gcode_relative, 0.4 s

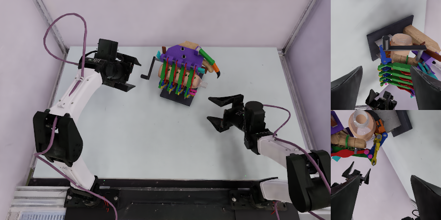R 323 -146 129, 76 52 -40, -46 -2 -89, 83. L 433 163 202, 58 -22 -79, 73 -29 62, 78. Camera -174 18 958, 51 2 -86, 2 -100 -1

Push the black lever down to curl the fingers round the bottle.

T1 G91 G1 X-1.9 Y-1.5 Z0.9 A0.1 B0.3 C0.0 S84.2
T2 G91 G1 X-5.8 Y2.0 Z7.5 A0.0 B0.2 C0.0 S84.4
